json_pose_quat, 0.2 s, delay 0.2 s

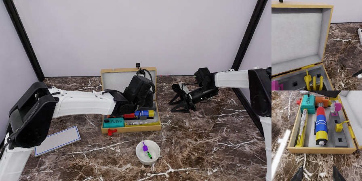R 412 -162 74, -6 86 -50, 100 6 0, 42. L 428 -38 129, 81 -30 -50, -24 -95 18, 16. Camera -169 -1 663, 76 0 -65, 0 -100 -1
{"right": {"position": [0.412, -0.162, 0.074], "rotation": [0.365, -0.594, -0.631, -0.341], "gripper": 0.042}, "left": {"position": [0.428, -0.038, 0.129], "rotation": [0.139, 0.865, -0.060, 0.479], "gripper": 0.016}}

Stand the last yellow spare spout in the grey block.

{"right": {"position": [0.413, -0.162, 0.073], "rotation": [0.367, -0.594, -0.630, -0.340]}, "left": {"position": [0.456, -0.005, 0.095], "rotation": [0.006, 0.903, 0.017, 0.429], "gripper": 0.009}}
